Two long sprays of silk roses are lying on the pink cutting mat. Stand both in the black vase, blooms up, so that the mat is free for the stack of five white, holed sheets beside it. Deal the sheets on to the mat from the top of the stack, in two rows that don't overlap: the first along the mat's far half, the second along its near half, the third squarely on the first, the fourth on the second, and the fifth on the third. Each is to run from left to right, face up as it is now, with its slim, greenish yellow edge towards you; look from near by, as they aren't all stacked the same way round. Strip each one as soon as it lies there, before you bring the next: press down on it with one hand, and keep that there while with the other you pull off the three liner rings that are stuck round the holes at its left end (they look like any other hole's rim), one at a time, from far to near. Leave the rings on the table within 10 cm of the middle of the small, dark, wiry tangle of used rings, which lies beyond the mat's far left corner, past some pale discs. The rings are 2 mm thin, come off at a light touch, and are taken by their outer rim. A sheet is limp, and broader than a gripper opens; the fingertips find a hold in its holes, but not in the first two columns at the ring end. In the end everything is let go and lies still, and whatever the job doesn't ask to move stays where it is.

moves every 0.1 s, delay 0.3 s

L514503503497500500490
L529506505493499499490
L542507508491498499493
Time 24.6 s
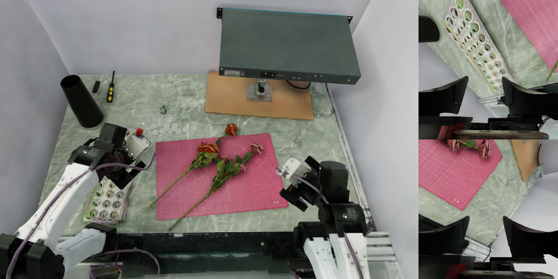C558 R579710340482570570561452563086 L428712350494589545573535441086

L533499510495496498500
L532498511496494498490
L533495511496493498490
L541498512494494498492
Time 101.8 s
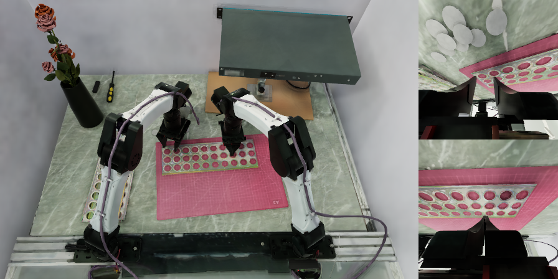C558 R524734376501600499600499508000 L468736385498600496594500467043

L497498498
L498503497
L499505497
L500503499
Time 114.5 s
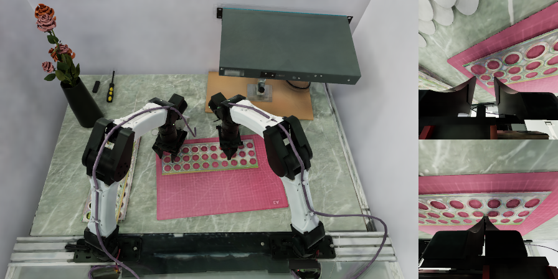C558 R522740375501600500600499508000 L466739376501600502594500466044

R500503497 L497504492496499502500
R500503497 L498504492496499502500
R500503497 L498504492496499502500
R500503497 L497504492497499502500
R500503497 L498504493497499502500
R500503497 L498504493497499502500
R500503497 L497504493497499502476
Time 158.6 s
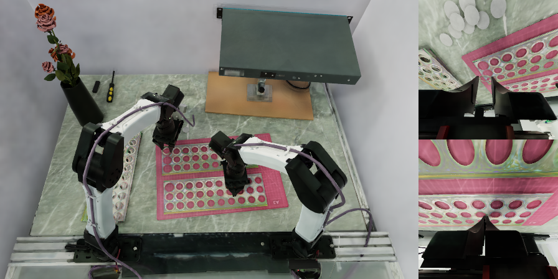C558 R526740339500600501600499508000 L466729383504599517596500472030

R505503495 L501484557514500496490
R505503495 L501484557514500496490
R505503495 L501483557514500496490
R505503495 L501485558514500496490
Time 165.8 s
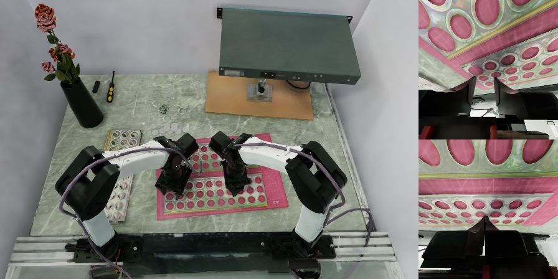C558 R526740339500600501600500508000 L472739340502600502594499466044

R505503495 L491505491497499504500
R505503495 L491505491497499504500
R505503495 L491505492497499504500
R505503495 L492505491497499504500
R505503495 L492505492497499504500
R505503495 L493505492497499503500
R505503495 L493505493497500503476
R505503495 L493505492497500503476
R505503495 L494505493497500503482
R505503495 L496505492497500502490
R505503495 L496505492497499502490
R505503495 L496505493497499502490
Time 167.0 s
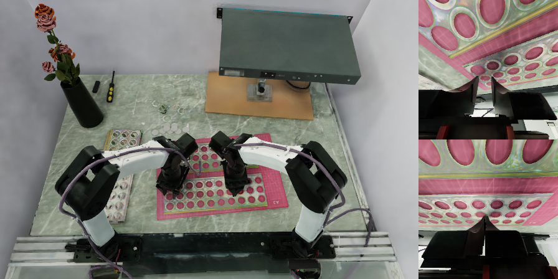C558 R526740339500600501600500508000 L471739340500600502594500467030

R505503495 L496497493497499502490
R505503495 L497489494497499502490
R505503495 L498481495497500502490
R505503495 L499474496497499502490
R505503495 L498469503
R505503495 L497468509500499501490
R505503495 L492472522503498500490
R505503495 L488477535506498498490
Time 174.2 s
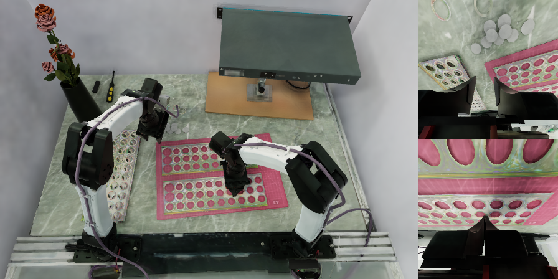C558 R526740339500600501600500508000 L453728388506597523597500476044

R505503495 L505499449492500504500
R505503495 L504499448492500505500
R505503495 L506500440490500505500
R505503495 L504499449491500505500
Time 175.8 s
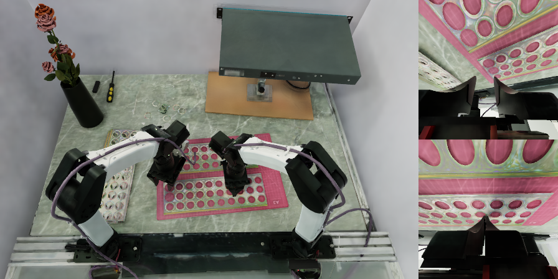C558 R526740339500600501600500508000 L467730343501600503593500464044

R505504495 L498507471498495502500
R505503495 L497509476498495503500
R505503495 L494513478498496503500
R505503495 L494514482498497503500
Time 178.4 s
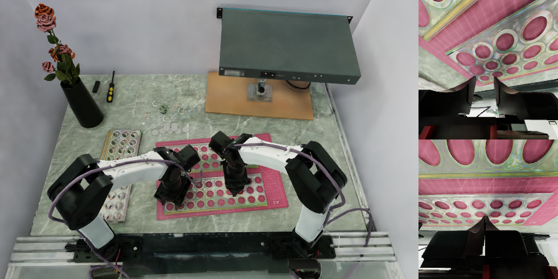C558 R526740339500600501600500508000 L472739331501600501594499466041

R505503495 L494505493498499503490
R505503495 L494505493498499503490
R505503495 L495497494498499503490
R505503495 L495489495498499503490
R505503495 L496482496498499503490
R505503495 L498474498498499502490
R505503495 L498471503499499502490
R505503495 L499470508500499501490
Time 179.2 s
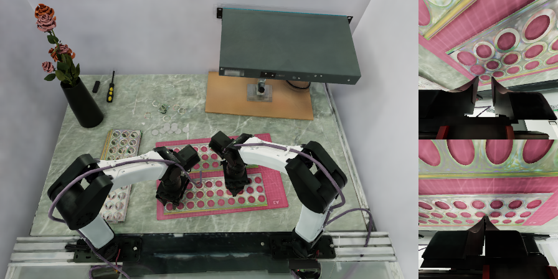C558 R526740339500600501600500508000 L472738331500600501594500466030

R505503495 L498474522503499499490
R505503495 L497479535506499499490
R505503495 L495485534506500499490
R505503495 L494490537506501500490
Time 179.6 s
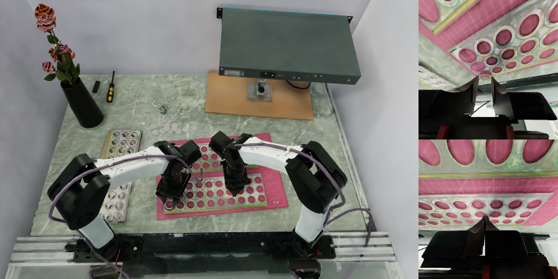C558 R526740339500600501600500508000 L473732332499600499594500466030

R505503495 L494492539506502500490
R505503495 L495492547508502500490
R505503495 L496492537507502500490
R505503495 L497492538508503500490
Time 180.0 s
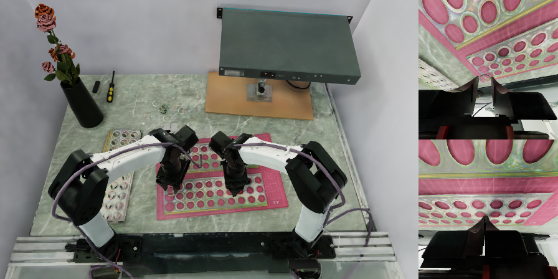C558 R526740339500600501600500508000 L473729343503600504595499469030

R505503495 L498492540509503500490
R505503495 L498491550510503499490
R505503495 L498492540509502499490
R505504495 L498491541509502499490
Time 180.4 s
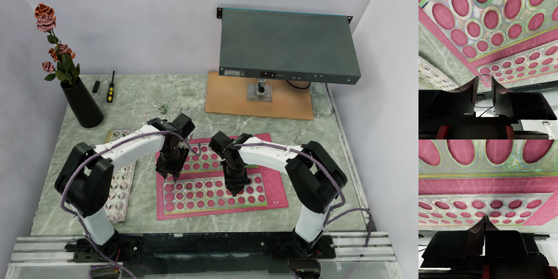C558 R526740339500600501600500508000 L472729353504600507595499469030

R505503495 L498491542510502499490
R505503495 L499490551511502499490
R505503495 L498491540509501499490
R505503495 L497491541509501499490
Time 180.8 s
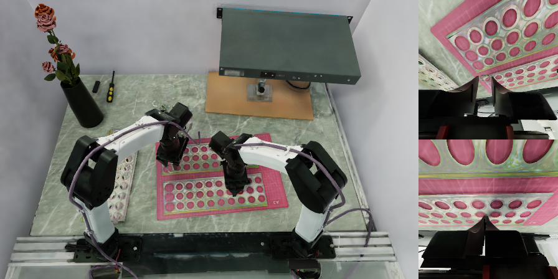C558 R526740339500600501600500508000 L471728364505599513595499469030

R505503495 L498490542509502499490
R505503495 L499489551511502499490
R505503495 L499490541510501499490
R505503495 L498490541509501499490
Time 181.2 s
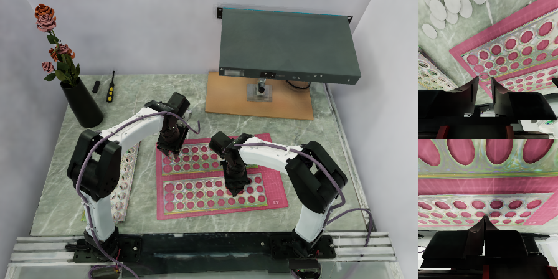C558 R526740339500600501600500508000 L471728375507598519595499469030

R505503495 L498489542509501499490
R505503495 L499488552511501498490
R505503495 L497490539509501499490
R505503495 L497490539509501499490
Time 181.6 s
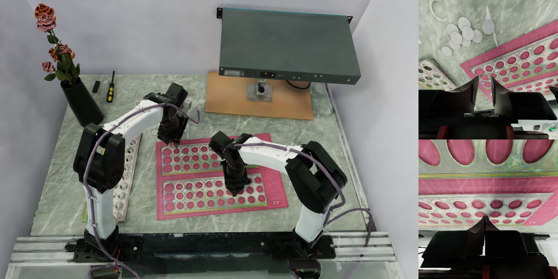C558 R526740339500600501600500508000 L471728387509597525595499469030

R505503495 L499488542509502498490
R505503495 L501487552511501497490
R505503495 L499489540509501498490
R505503495 L498491538508501498490
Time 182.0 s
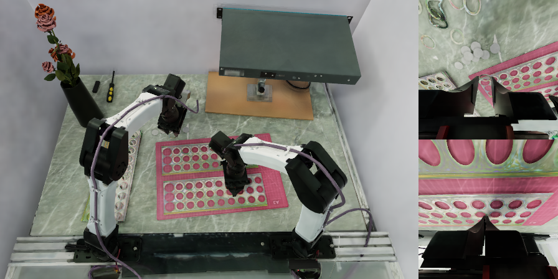C558 R526740339500600501600500508000 L470727400510594531595500469030

R505503495 L499492540508502498490
R505503495 L502491538508502498490
R505503495 L500498532506501499490
R505503495 L499504525505501499490
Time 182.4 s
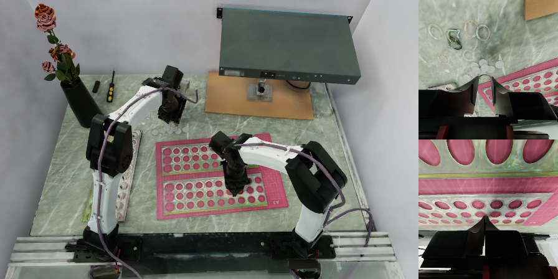C558 R526740339500600501600500508000 L470727410511592537595500470030

R505503495 L500507523504501499490
R505503495 L500509522504501499490
R505503495 L500504520505501499490
R505503495 L501499518505501498490
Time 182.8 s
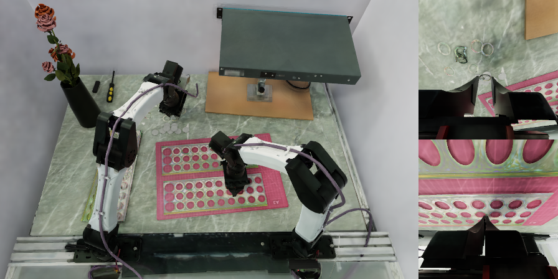C558 R526740339500600501600500508000 L469731419512591539595501470030

R505503495 L502492515506502498490
R505503495 L503488514506501498490
R505503495 L502487512506501498515
R505503495 L502487511505501498515
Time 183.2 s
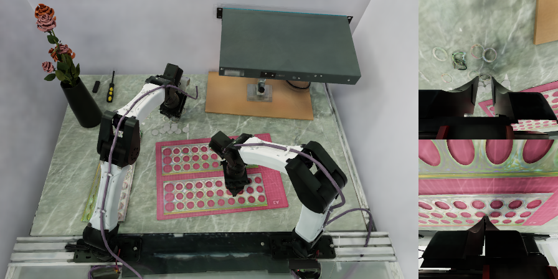C558 R526740339500600501600500508000 L469736421511592538595501470030

R505503495 L502487510505501498513
R505503495 L502488510504501499500
R505503495 L501489509504501499500
R505503495 L501491507503501499500
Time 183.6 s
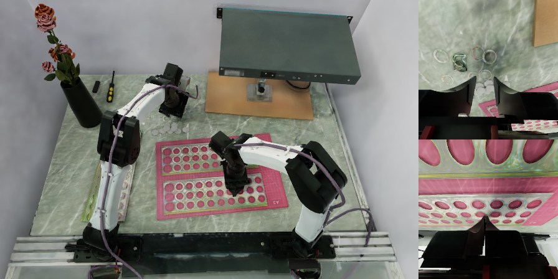C558 R526740339500600501600500508000 L469736422512591539595501470044

R505503495 L500498501
R505503495 L498489495
R505503495 L497479491499502501500
R505497495 L491475482498507503500
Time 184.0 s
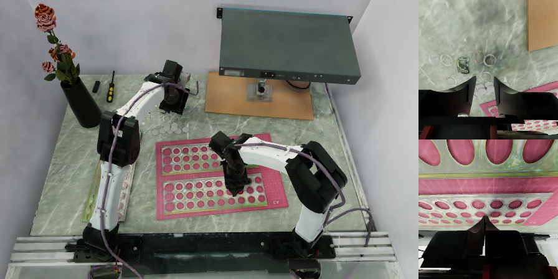C558 R526740339500600501600500508000 L470733425513590543595501469044

R505491495 L485471474497511504500
R506485495 L477471465497517505500
R505479496 L472474457496521506500
R505479497 L477481464497517505500
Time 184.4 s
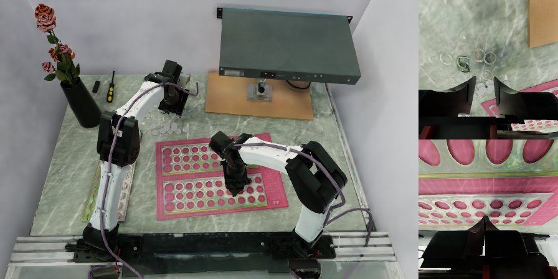C558 R526740339500600501600500508000 L468732423513591540593502464044

R506475505 L478487464496519506500
R509472512502500503500 L478492461495521507500
R507474513503500503500 L482495464495517506500
R518474520503500503500 L479491462495519506500
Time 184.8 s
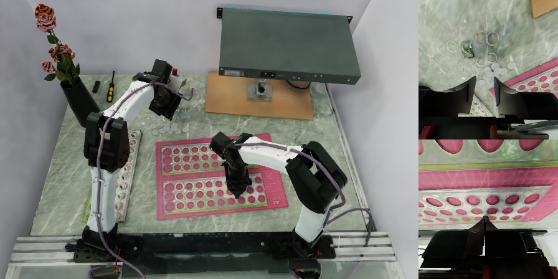C558 R528739337504600497600496508000 L461726415515592536587505452044

R526476525503499502500 L477488461495520506500
R523478522502498502500 L481490465495517505500
R527478525503497502500 L479490461494518506500
R529477526503496502500 L478492460494520506500
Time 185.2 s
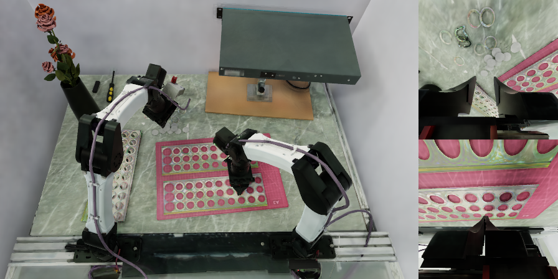C558 R531736340503600498600497507000 L456726407515594530578507437044

R526478524503496502500 L481495461494517505500
R530477527503497502500 L478494458493519506500
R531477527504496502500 L477494458494520506500
R526479523503495502500 L480495460494517505500
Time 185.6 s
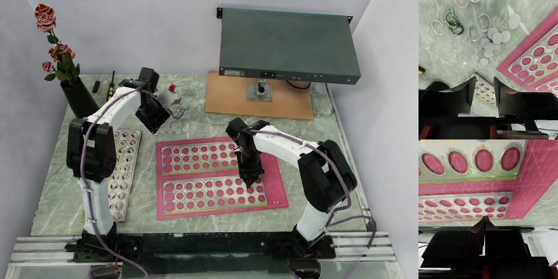C558 R539733346503600497600497506000 L450725399514596524565509425044

R531480525503496502500 L478498457493519506500
R533480526503496501500 L477501456493520506500
R528482523502496501500 L480503460493518506500
R530483523502496501500 L478506457492519506493
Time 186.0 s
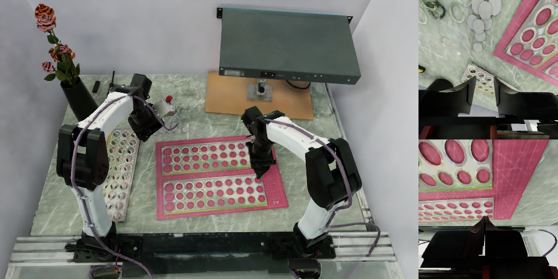C558 R548730352502600497600498505000 L443724391513597519552510415044

R530486522500495500500 L476506457493520507493
R525488517500496500500 L479507460493517507494
R522489515500497500500 L476507459493518507494
R516490510500496500500 L476506462494518508495
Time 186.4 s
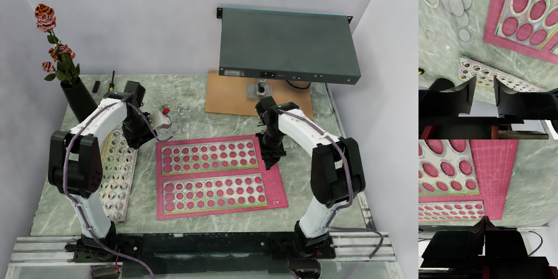C558 R555727359500600499600500506000 L438725382511599513536508407041

R513491509500496500500 L476508461494517508500
R510492508 L478506464494516507495
R507493506 L482504470495514506495
R505493504 L484504472495512506500
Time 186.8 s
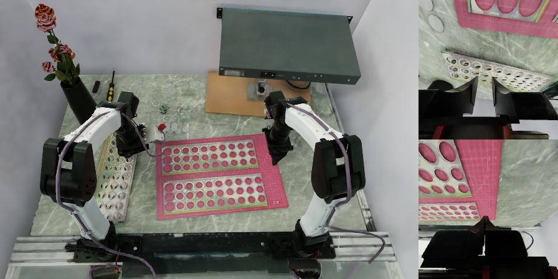C558 R561725363500600499600500507000 L432728373508599507520505402033

R505493505 L486505474495510506500
R505493505 L487504476495508505500
R505493505 L489503478496507504500
R504494504 L489503479496506504500
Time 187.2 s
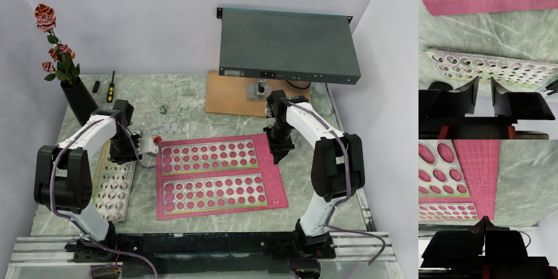C558 R562725363501600498600500508000 L428729367505600504507504400029

R503496502 L490503478496505504500
R501498500 L490503478496505504500
L491503478495504504500
L492502480495503503500
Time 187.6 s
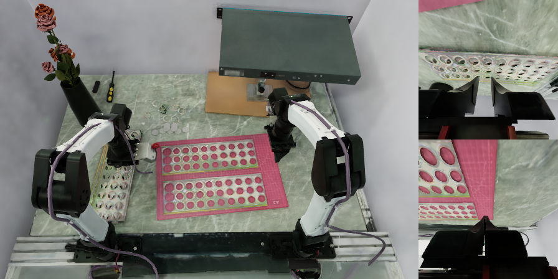C558 R563724365500600499600500509000 L425730364503600503501503400029

L494502483496502503500
L495502483496501503500
L495502483496501503500
L496501483496501502500
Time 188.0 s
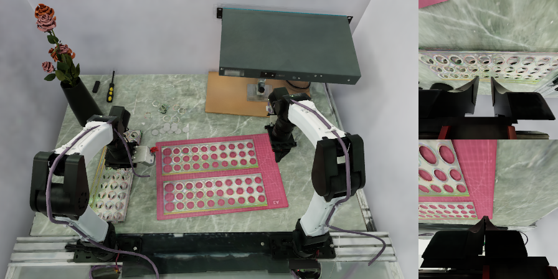C558 R563723365500600499600500510000 L424731363502600503497503400029

L496501483496500502500
L497501485496500502500
L497500489496500502500
L498501492497500501500
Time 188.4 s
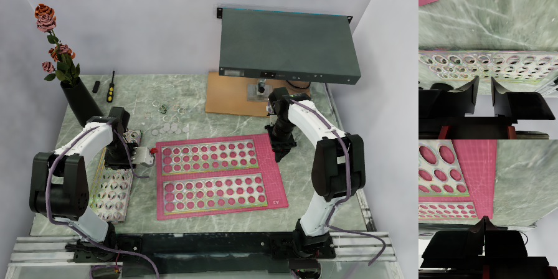C558 R563723365500600499600500510000 L424731362501600503496503400029

L499501495
L500501497
hold
hold
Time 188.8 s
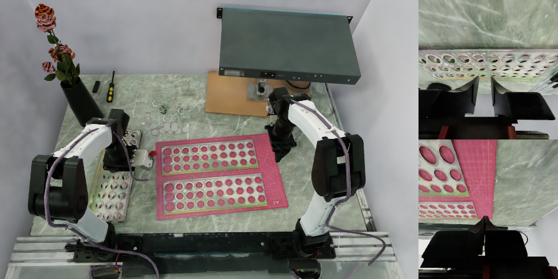C558 R563723365500600499600500510000 L423731360499600501496501400029

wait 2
L501506499
L502512499
L502512499
L502512503
L502511506502499500500
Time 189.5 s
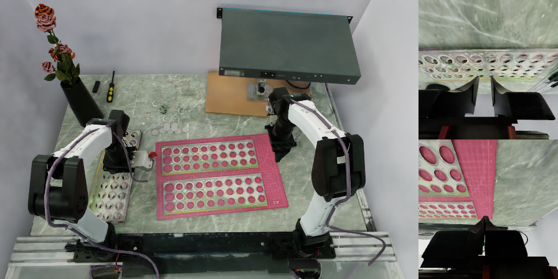C558 R563723365500600499600500510000 L423732358499600499496499400029

L502511506
L502512506
L502514506
L501513505
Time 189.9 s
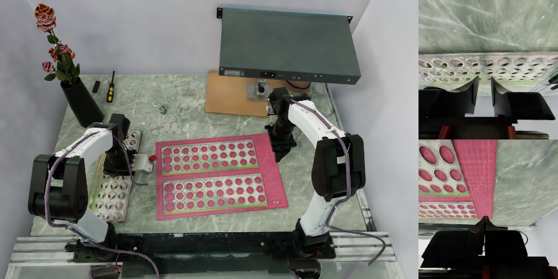C558 R563723365500600499600500510000 L423734357499600499496499400029

L501513505
L501512505
L502511505
L502510503
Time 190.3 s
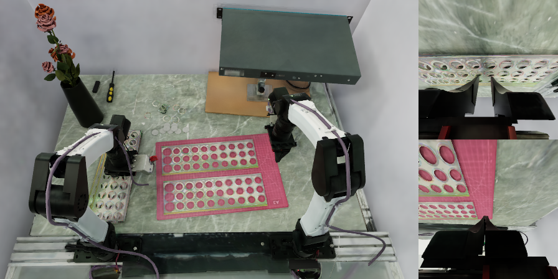C558 R563723365500600499600500510000 L423736358499600500496500400029

L501508503
L501507502
L501507502
L501507502
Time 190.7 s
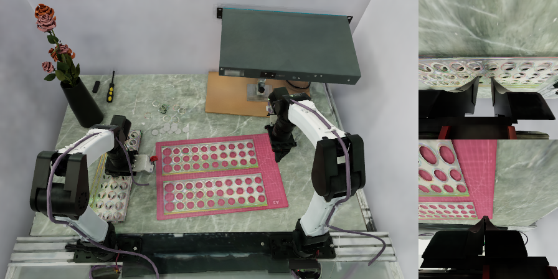C558 R563723365500600499600500510000 L423737359499600500496500400029

L501506501
L500503501
hold
hold
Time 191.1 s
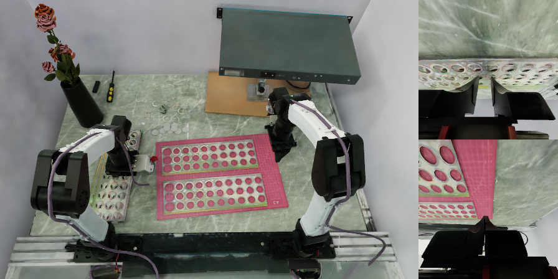C558 R563723365500600499600500510000 L423739359499600500496500400029

L500501500500500500471
L500501500500500500471
L501501500500500499483
L501501499500500499492
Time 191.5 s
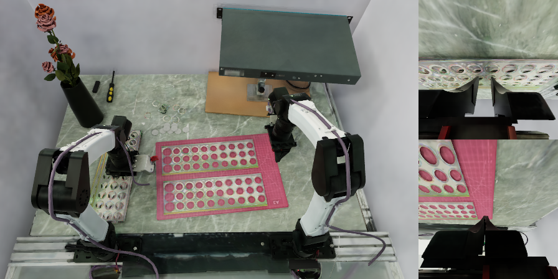C558 R563723365500600499600500510000 L423739359499600500497500400023

L501501499500500499491
L502501500500500499491
L502486500
L501472499
L502459501
L504447503501499499491
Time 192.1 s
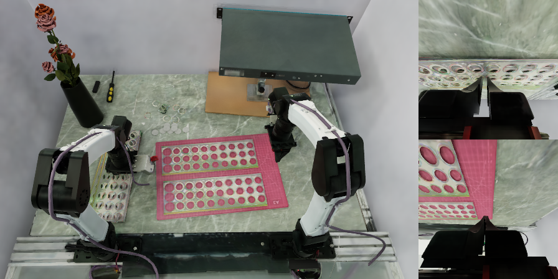C558 R563723365500600499600500510000 L422739359498600499497499400009

L512448506502494498491
L519455503501489498491
L530469501500483498491
L537479502499477497491
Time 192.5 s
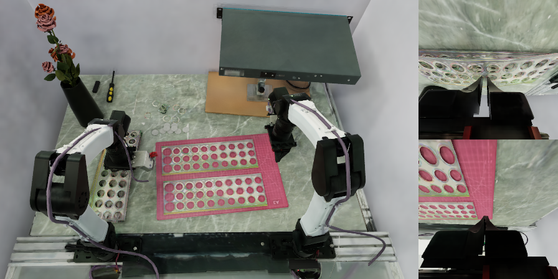C558 R563723365500600499600500510000 L423730361498600500499500400009

L541486504499473497491
L542489506499470497491
L543489507500468497491
L544487508501467496491
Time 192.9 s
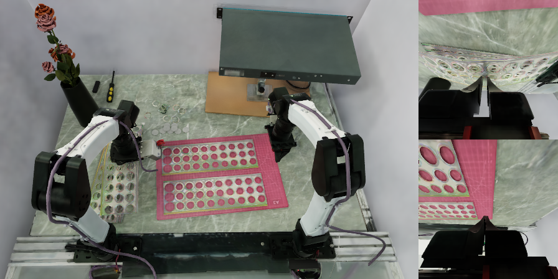C558 R563723365500600499600500510000 L431724362499600500511500401009

L544487509501467496491
L544487509501467496491
L545488509501468497491
L545488509501468497491
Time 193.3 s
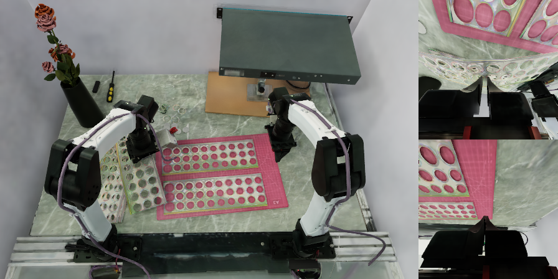C558 R563723365500600499600500510000 L443724365501600499537499407009

L545488509501468497491
L545487509501468496491
L545487509501468496491
L545486509501468496491
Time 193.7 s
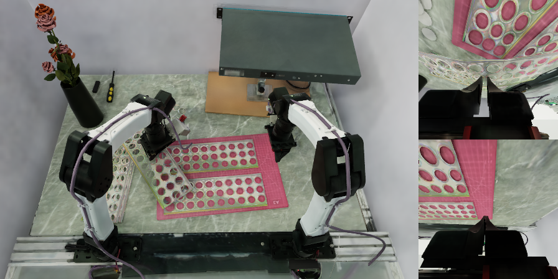C558 R563723365500600499600500510000 L456723368502600500561499421009

L545487509501468496491
L545487509501468497491
L545487509500468497491
L545487509500469497491
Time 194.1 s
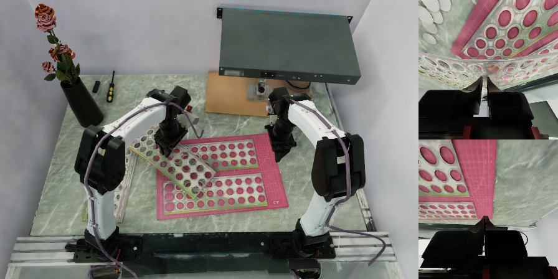C558 R563723365500600499600500510000 L469723372504600502581498441009

L544486509501469497491
L543486508501469497491
L543486508501469497491
L539487508501470498491
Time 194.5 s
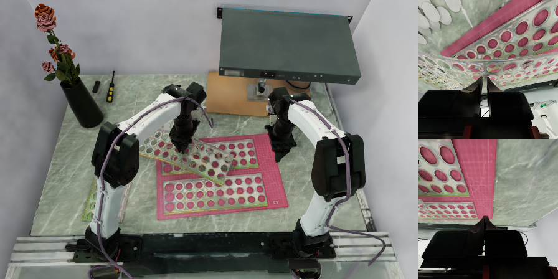C558 R563723365500600499600500510000 L482722375505600503594496466009

L528489505500477499491
L521492504500481500491
L517494503500485500491
L516495504501487500491
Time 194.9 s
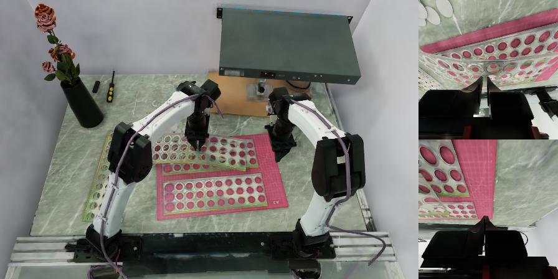C558 R563723365500600499600500510000 L495722378507600505600494492009

L513497503501492500491
L509498502502495500491
L507498503502497500491
L506498504503498500491
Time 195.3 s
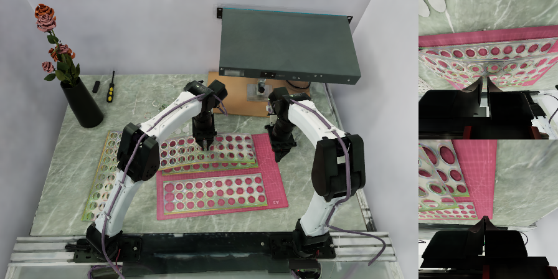C558 R563723365500600499600500510000 L501723379506600503600494507009

L505498503
L505499504
L506499504503500500491
L505498505
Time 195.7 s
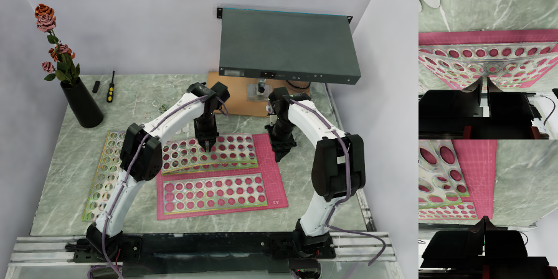C558 R563723365500600499600500510000 L502725378505600502599495511009

L504498505
L504495505503500500491
L504492505504500499491
L504491505504500499491
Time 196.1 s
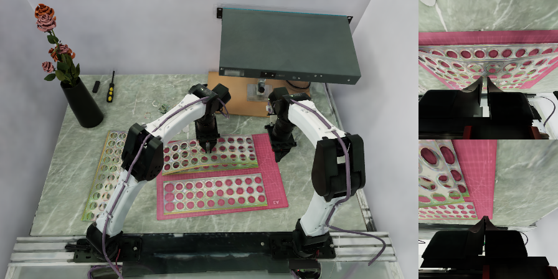C558 R563723365500600499600500510000 L502728378504600501599496511009

L504490505504500499491
L504490505504500499491
L503491505504500499491
L500495502
